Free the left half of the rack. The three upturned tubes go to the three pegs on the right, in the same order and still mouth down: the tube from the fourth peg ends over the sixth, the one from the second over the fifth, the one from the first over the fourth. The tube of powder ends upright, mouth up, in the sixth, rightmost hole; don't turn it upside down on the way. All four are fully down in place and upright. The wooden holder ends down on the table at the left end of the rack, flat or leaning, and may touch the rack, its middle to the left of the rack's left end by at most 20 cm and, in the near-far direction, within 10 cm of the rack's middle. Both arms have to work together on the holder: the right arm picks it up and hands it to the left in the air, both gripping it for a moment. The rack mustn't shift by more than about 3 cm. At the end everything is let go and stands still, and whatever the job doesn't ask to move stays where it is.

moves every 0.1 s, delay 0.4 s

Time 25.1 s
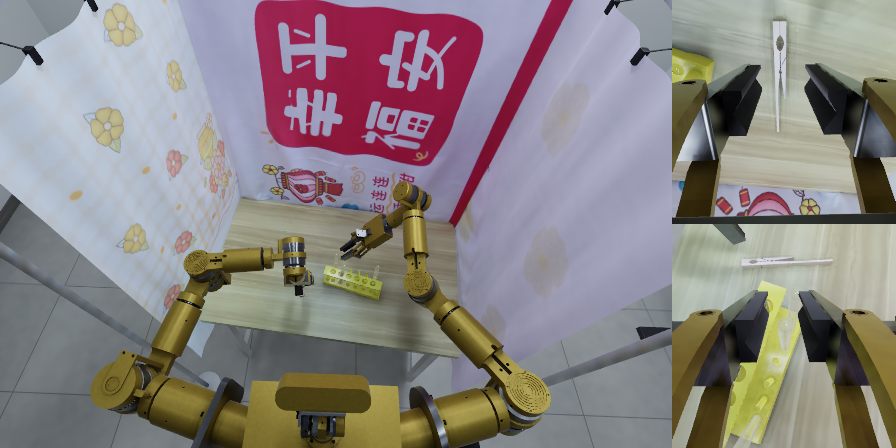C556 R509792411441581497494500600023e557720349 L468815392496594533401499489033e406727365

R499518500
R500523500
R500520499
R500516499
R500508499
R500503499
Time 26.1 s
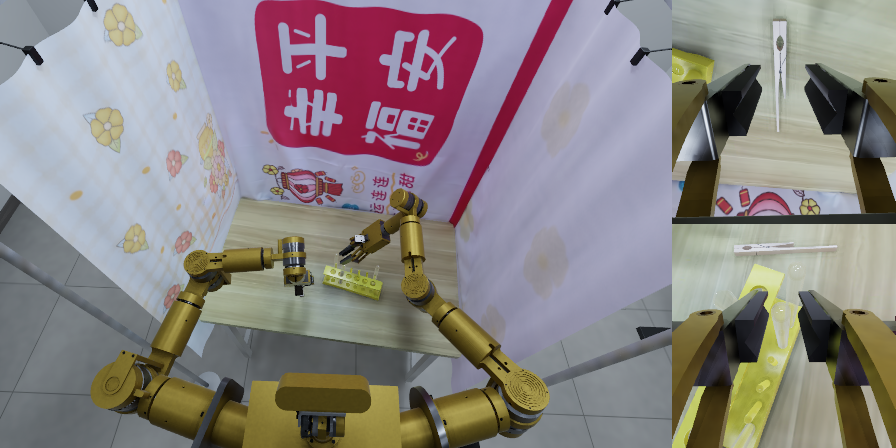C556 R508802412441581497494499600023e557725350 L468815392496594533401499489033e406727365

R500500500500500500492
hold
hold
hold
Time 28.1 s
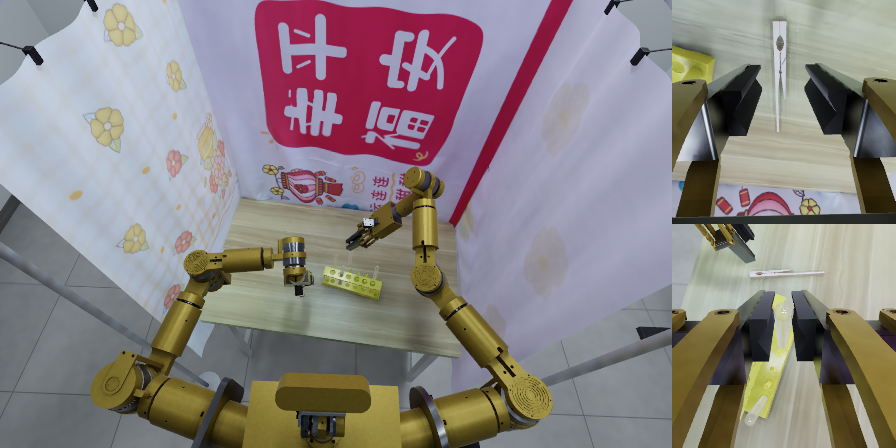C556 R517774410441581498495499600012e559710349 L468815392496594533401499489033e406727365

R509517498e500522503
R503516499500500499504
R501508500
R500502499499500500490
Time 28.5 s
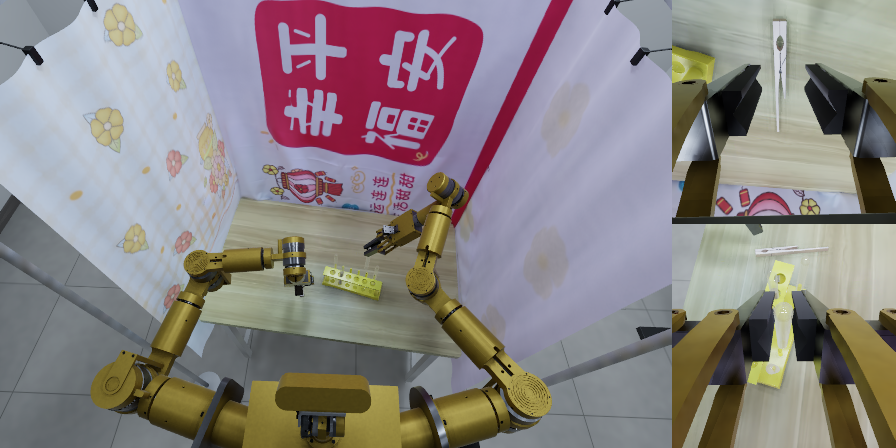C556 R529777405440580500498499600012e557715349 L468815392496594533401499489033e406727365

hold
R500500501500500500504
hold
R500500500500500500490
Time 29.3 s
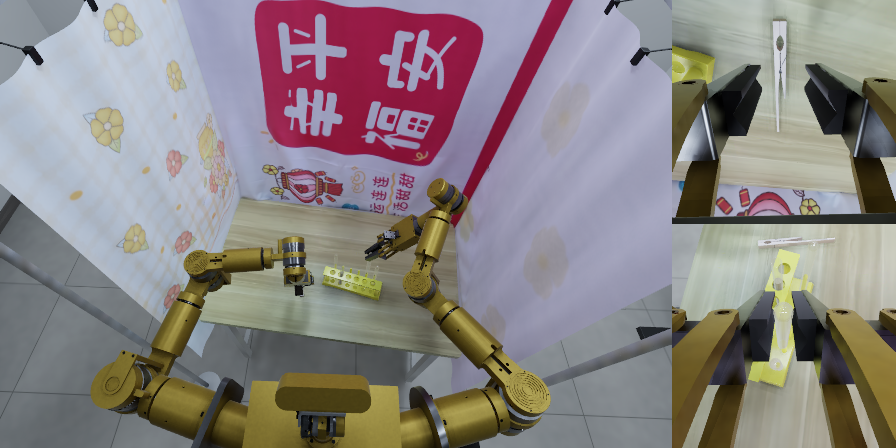C556 R530782404441580499498500600012e557720349 L468815392496594533401499489033e406727365

R500504501
R500504500500500500504
R500504500
R499505500500500500490
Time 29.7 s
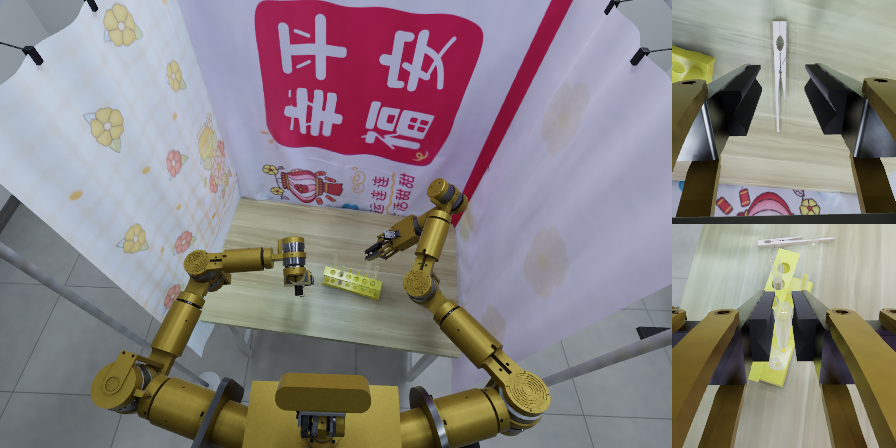C556 R530782405441580499498500600012e557720349 L468815392496594533401499489033e406727365

R500505500
R500504499500500500504
R500504500
R500505500500500500490
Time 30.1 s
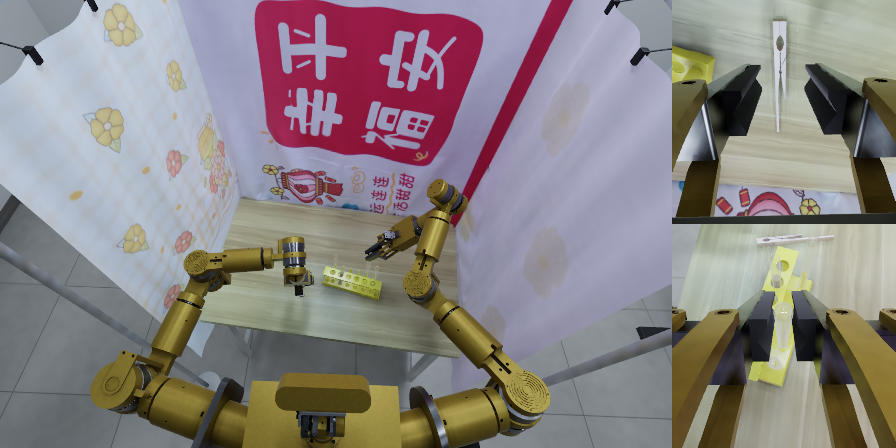C556 R531783405441581499499500600012e557721350 L468815392496594533401499489033e406727365

R500505500
R499506500500500500504
R499508499
R500509499500500500490
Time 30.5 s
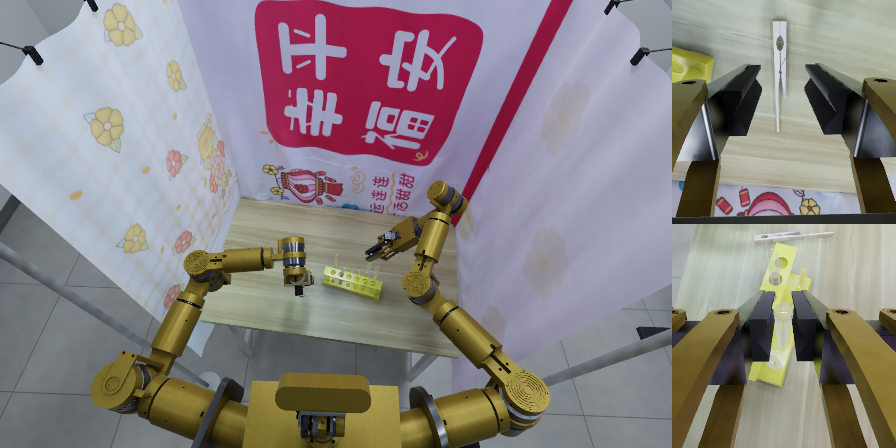C556 R531785405441581500499500600012e557722350 L468815392496594533401499489033e406727365

R500509500
R499509500500499500504
R499509499
R500509499500500500490
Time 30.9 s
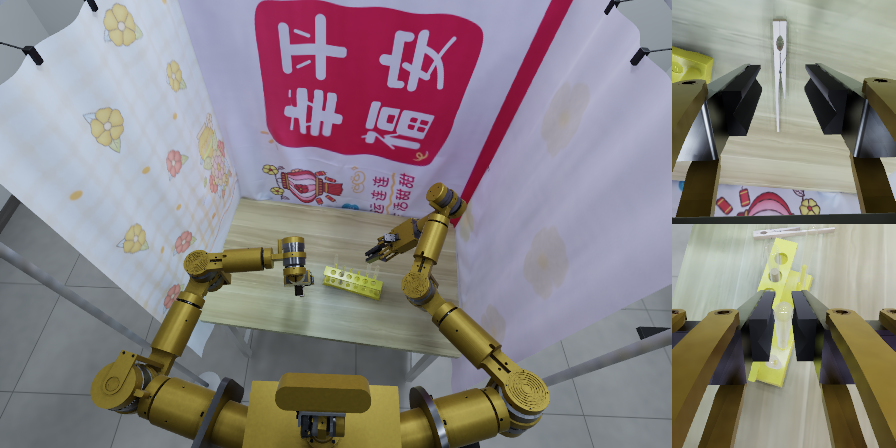C556 R531788405441581500500500600012e556724349 L468815392496594533401499489033e406727365

R500509500
R499509500500500500504
R500509499
R500509499500500500490
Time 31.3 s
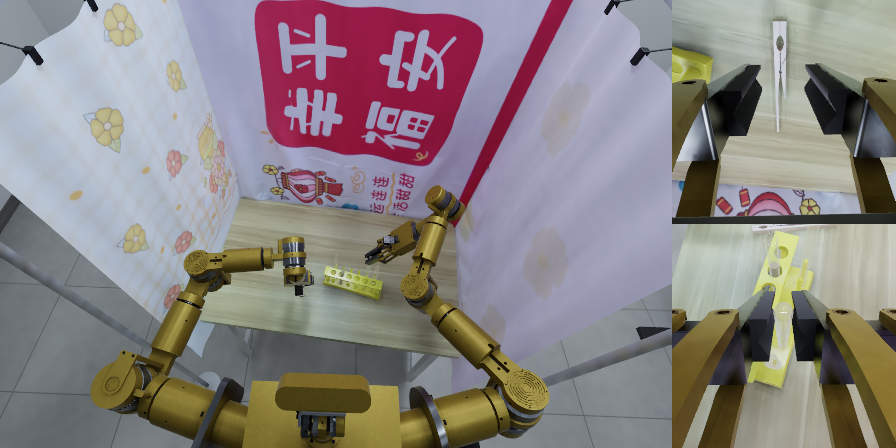C556 R531792405441581500499500600012e556726349 L468815392496594533401499489033e406727365

R499509500
R499509500500500500504
R500508499
R500509499500500500490
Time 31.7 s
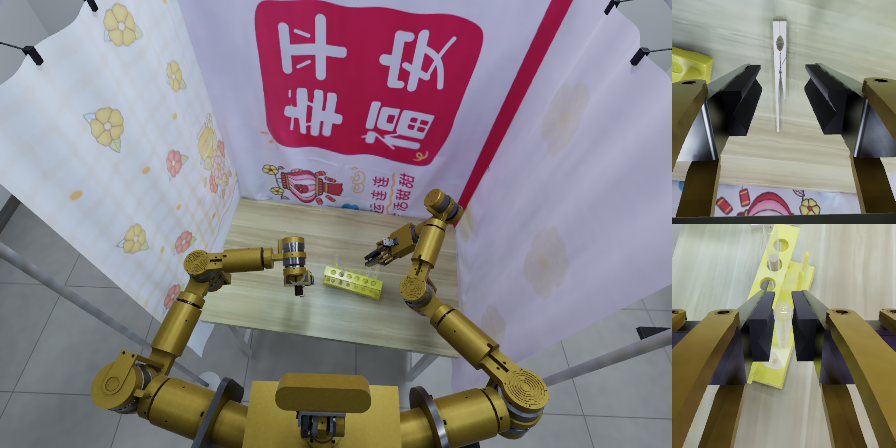C556 R531795405441581500500500600012e556728349 L468815392496594533401499489033e406727365

R499509500
R499507500500499500504
R500506499
R500505500500500500490
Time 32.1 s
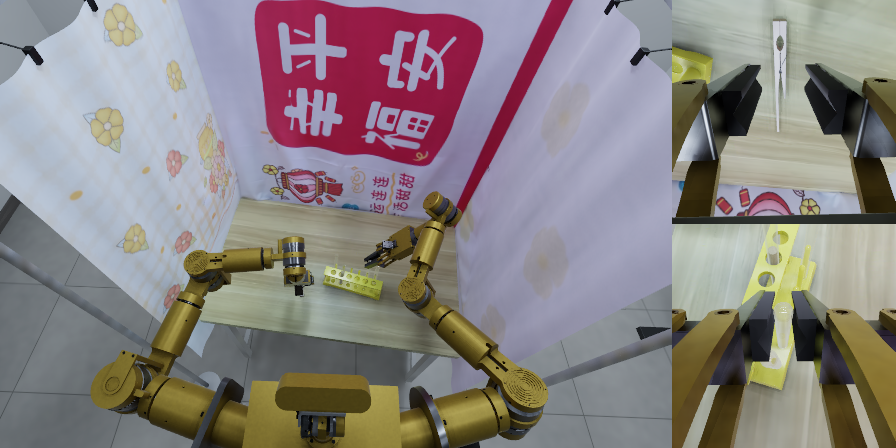C556 R531799405441581500500499600012e555730349 L468815392496594533401499489033e406727365

R500504500
R500502500499500500504
hold
R500500500500500500490e501505500
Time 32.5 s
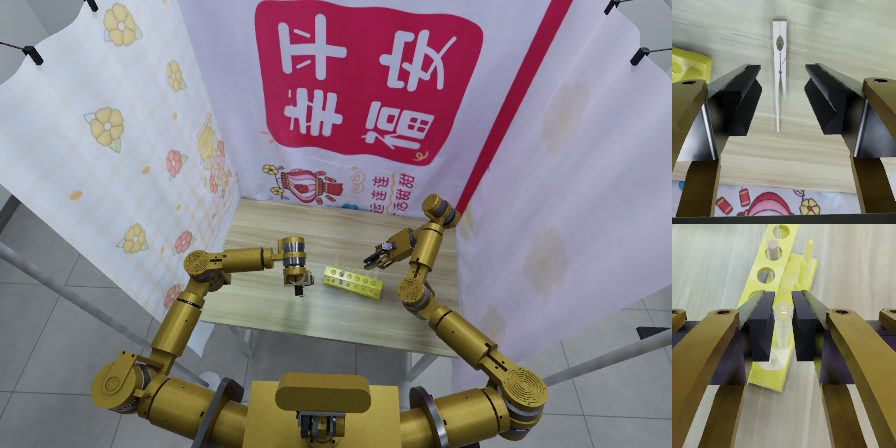C556 R531801405441581500499499600012e555732349 L468815392496594533401499489033e406727365

Re500505499
R501502500500500500504
hold
R500500500500500500490
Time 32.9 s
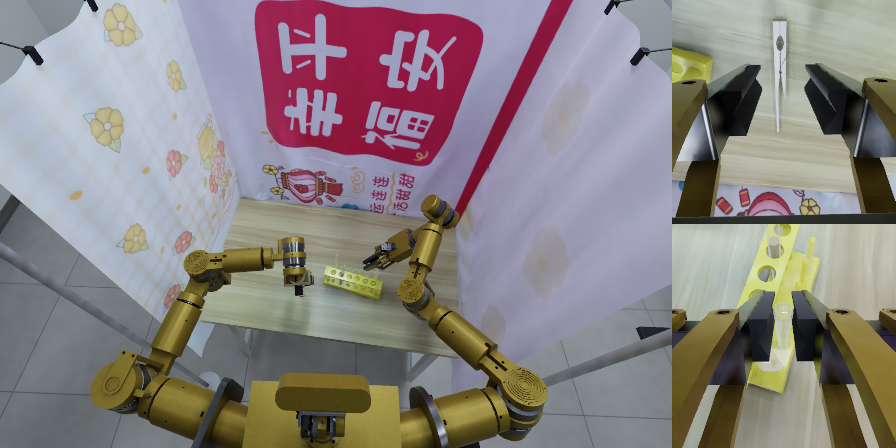C556 R530802405440580500499500600012e555732349 L468815392496594533401499489033e406727365

hold
R500500500500500500504
hold
R500500500500500500490
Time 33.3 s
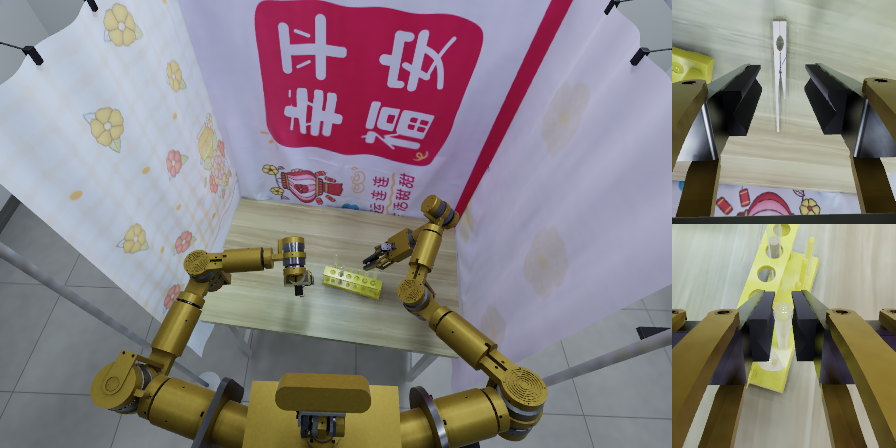C556 R530802405441580500499500600012e555733349 L468815392496594533401499489033e406727365

R500500500500500500514
R500500500500500500513
R500500500500500500511
hold
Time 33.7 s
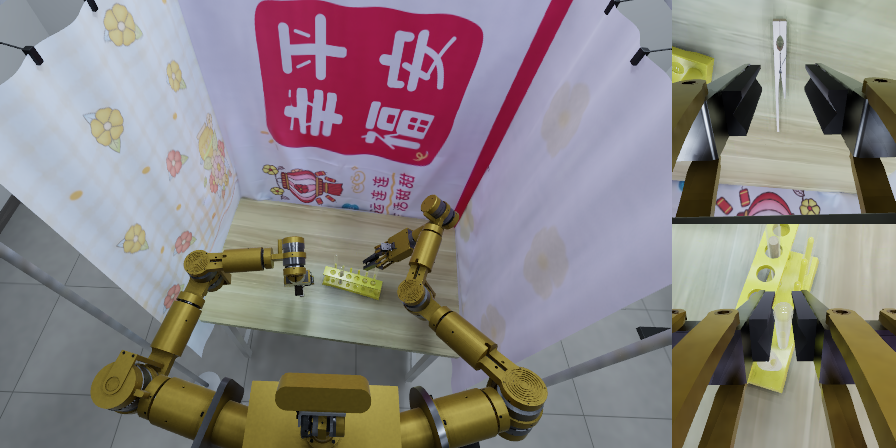C556 R530802405441580500499500600012e555733349 L468815392496594533401499489033e406727365

hold
hold
hold
R500496500
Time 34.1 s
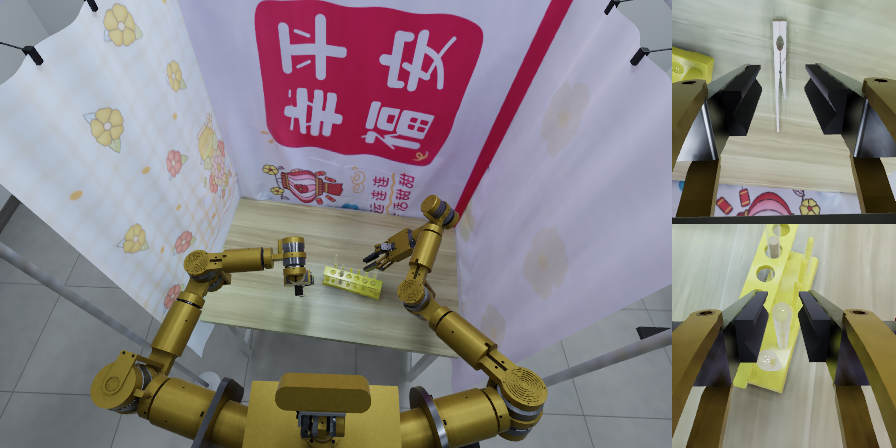C556 R530802405441580500499500600023e555733349 L468815392496594533401499489033e406727365

R500491500
R500481500
R500473501
R500471502
R500470501
R495478500501498501500
R490486500501497502500
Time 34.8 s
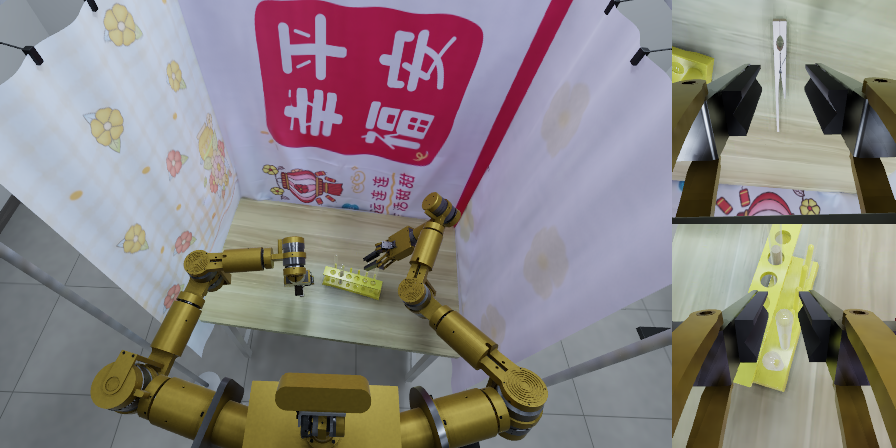C556 R530797405441580499499500600023e556731349 L468815392496594533401499489033e406727365

R479493497500495503500
R469497495499492504500
R459499493499490506500
R454499492499488508500
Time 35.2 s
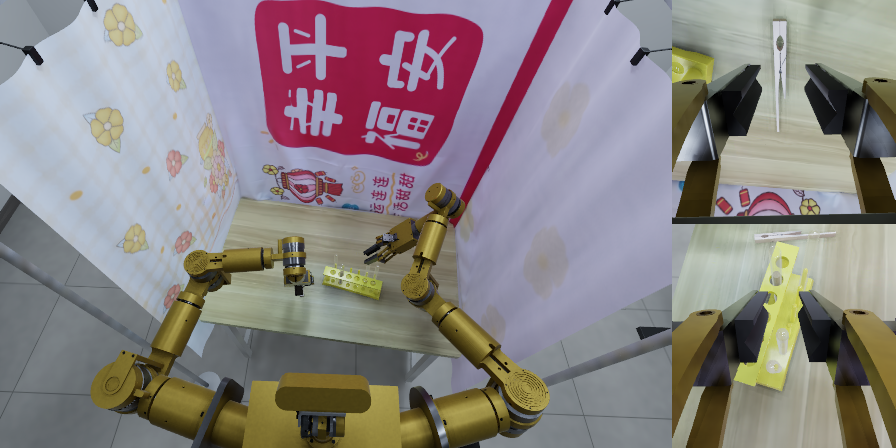C556 R528786405440580499497499600023e557724349 L468815392496594533401499489033e406727365

R464506492498490506500
R478513495499494503500e508494505
R490514498e503496502
R495510497
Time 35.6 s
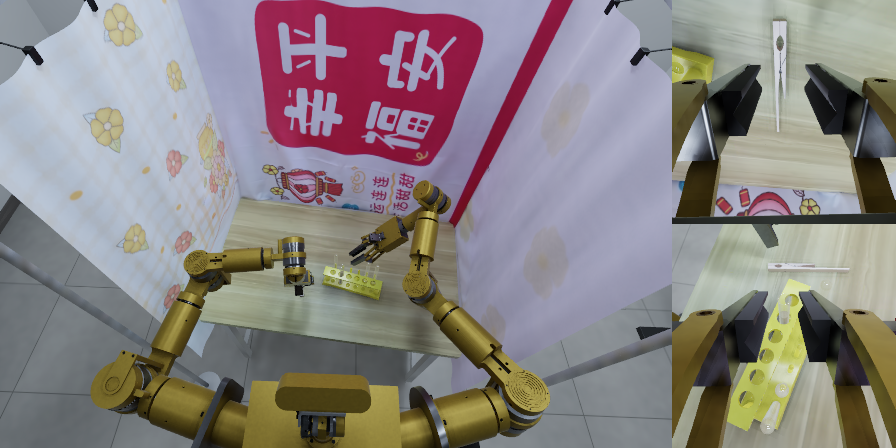C556 R511786402434574488482500598023e558722350 L468815392496594533401499489033e406727365

R499507499
R500502500
R500500500
hold
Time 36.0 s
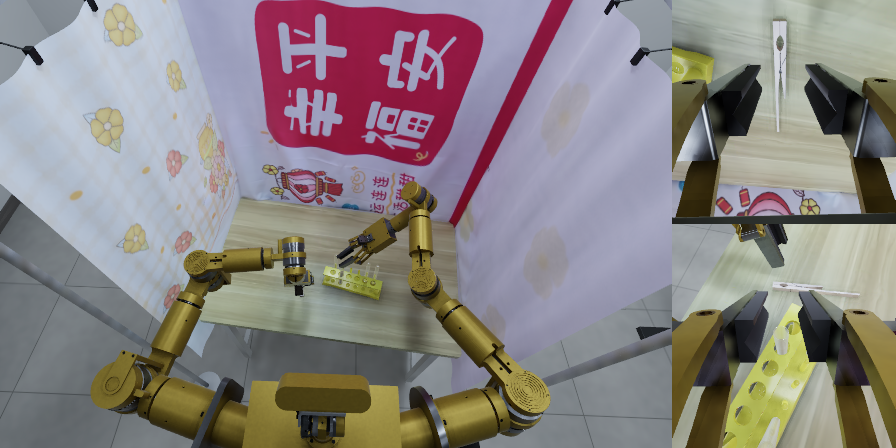C556 R506790402432572485477500597023e560721352 L468815392496594533401499489033e406727365

hold
R501504500500500500513
R503508500500500500513
R502515499500500500508
R500519499
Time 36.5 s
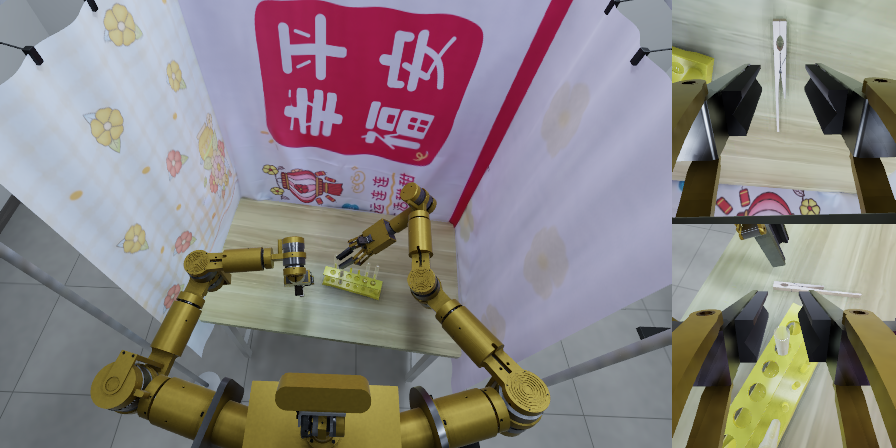C556 R506791402432572484477500597023e560722352 L468815392496594533401499489033e406727365

R500521499
R500522499
R500518499
R500513499
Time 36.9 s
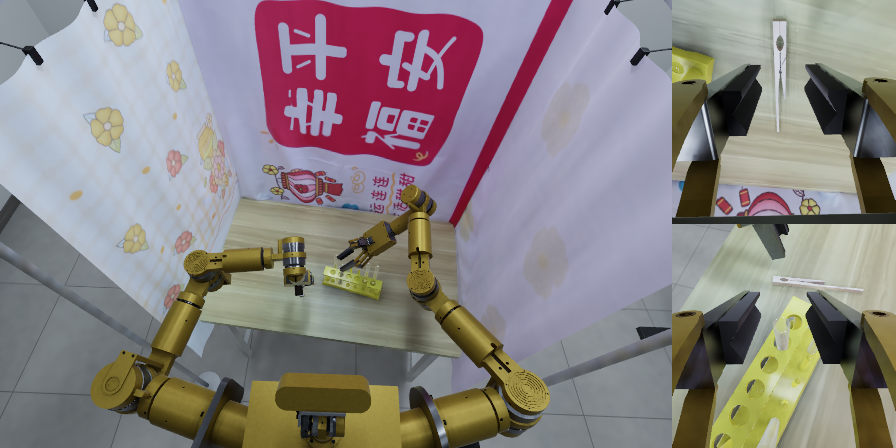C556 R506796402432572485477499597035e560724352 L468815392496594533401499489033e406727365

R500507499
R500502499
hold
hold
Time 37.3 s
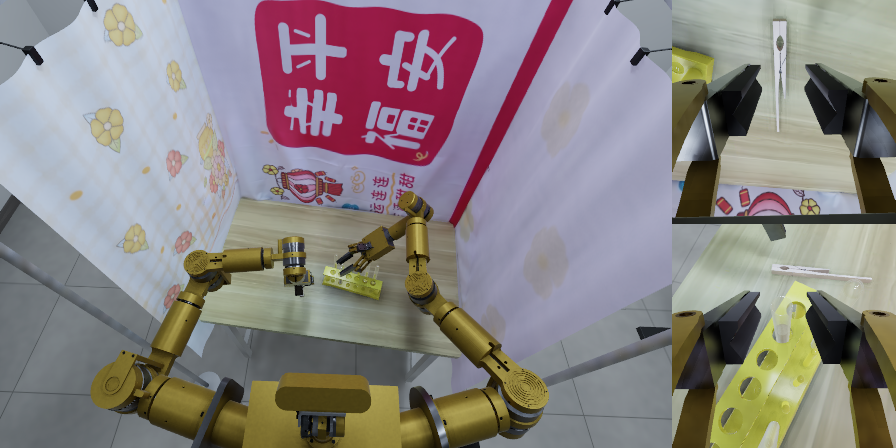C556 R506803402432572485477499597035e560728352 L468815392496594533401499489033e406727365

hold
R500500500500500500472
R501500500500500500472
R500500500500500500483
R500500500500500500494
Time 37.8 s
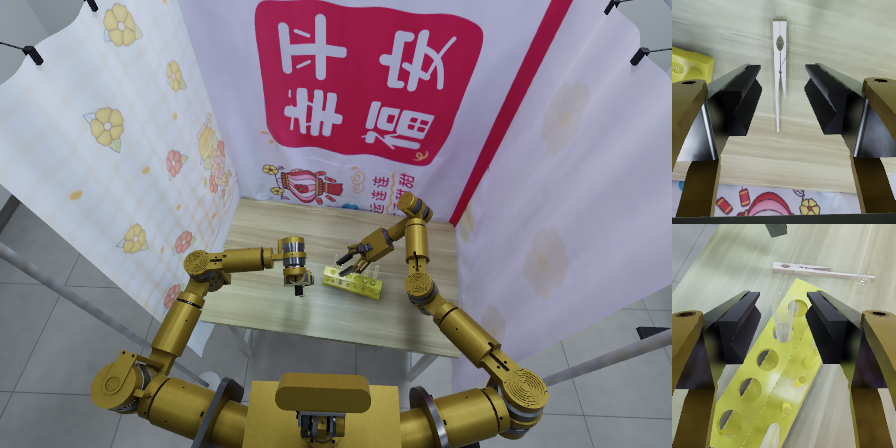C556 R506804402432572484477500597035e560729352 L468815392496594533401499489033e406727365

R500500500500500500494
R500500500500500500494
hold
hold
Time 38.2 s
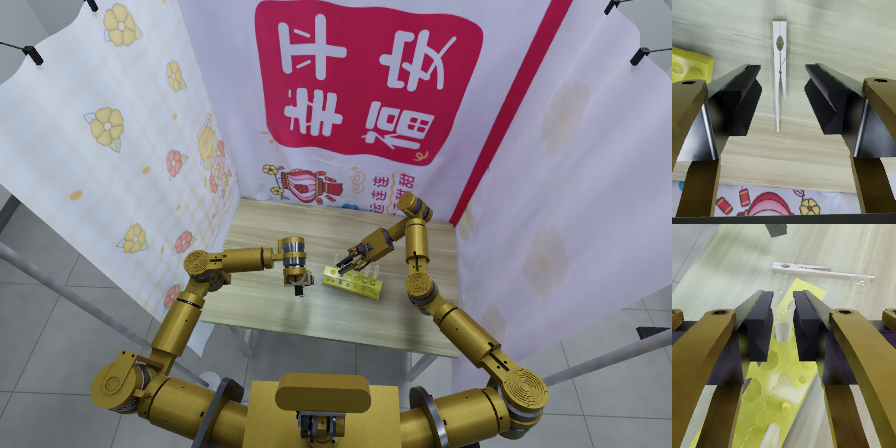C556 R506804402432572484477500597014e560728352 L468815392496594533401499489033e406727365

R500496500
R500491500
R500479501
R500470501
R500460502
R499453501
R500456502
R500462502
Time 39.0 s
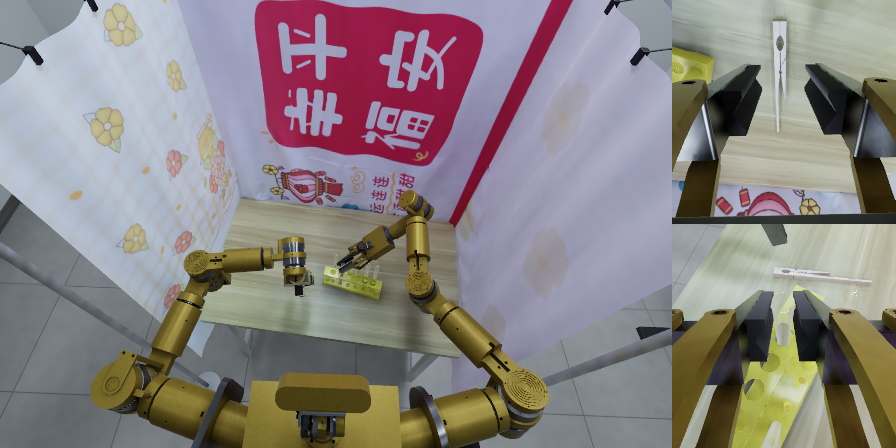C556 R506797402432572484477500597014e560724352 L468815392496594533401499489033e406727365

R507475500500502500490
R513485498500504500490
R525493494501508500490
R537498491501512500490
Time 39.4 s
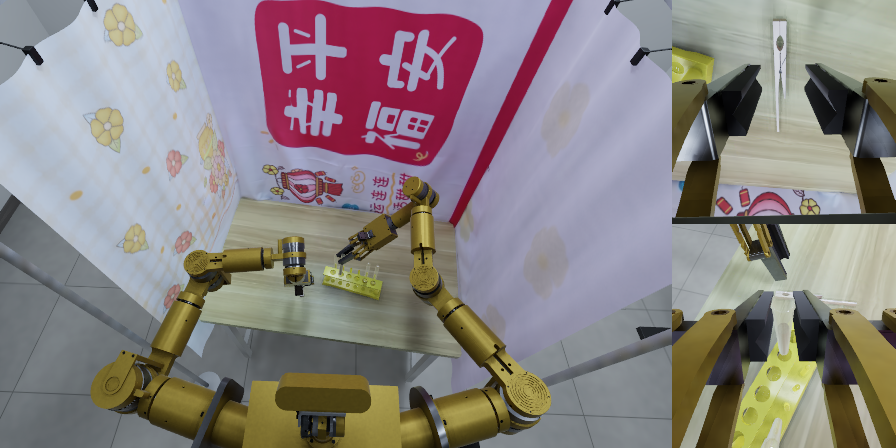C556 R506780401432572484477500597014e560716351 L468815392496594533401499489033e406727365

R546501488500515499490
R554501487500517499490
R541507490500514500490e497526500
R528515494499509500490e500531503
